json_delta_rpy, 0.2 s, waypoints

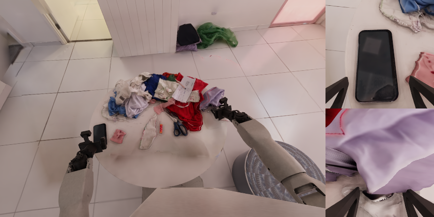R 597 -299 20, 69 33 -65, 43 -90 0, 61. L 368 473 62, 69 14 -71, 20 -98 0, 89. Base. Head 0 62. Camera 162 60 845, 47 2 -88, 0 -100 -2

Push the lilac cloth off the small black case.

{"right": {"position": {"x": 2.4, "y": 4.4, "z": -0.4}, "rotation": {"roll": 0.0, "pitch": 0.1, "yaw": 1.0}, "grip": 0.69}, "left": {"position": {"x": 0.3, "y": -0.2, "z": 0.2}, "grip": 1.00}}
